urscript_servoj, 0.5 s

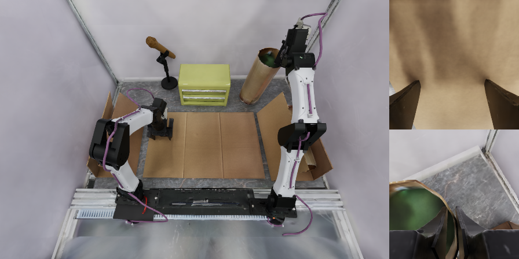R joints 2 132 151 -49 18 15, 598 -325 307, 85 -27 -46, -34 -94 -8, 12. L joints -12 102 63 -40 -2 -13, 311 240 17, 19 0 -98, 3 -100 1, 80. Camera -98 6 853, 49 7 -87, 8 -100 -3
servoj([0.0312, 2.2955, 2.6424, -0.8531, 0.3173, 0.2553]) # right
rq_move(219) # right
servoj([-0.2051, 1.7847, 1.1026, -0.6978, -0.0427, -0.2259]) # left
rq_move(15) # left

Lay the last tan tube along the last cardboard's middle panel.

servoj([0.0512, 2.1542, 2.5622, -0.8790, 0.3346, 0.2676]) # right
rq_move(255) # right
servoj([-0.2019, 1.7986, 1.0948, -0.6975, -0.0414, -0.2317]) # left
rq_move(14) # left
